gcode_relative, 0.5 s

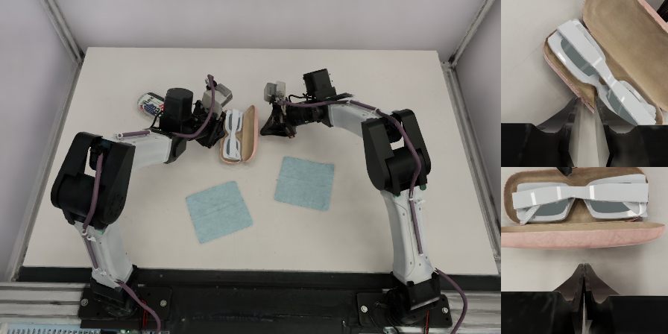R 448 5 34, -1 92 -39, 100 1 0, 0. L 435 118 51, 61 -56 -56, -67 -74 0, 13. Camera -176 17 938, 49 2 -87, 3 -100 -1

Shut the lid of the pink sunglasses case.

T1 G91 G1 X-2.1 Y9.1 Z6.3
T2 G91 G1 X0.0 Y0.3 Z3.2 A0.0 B0.0 C0.0 S12.4
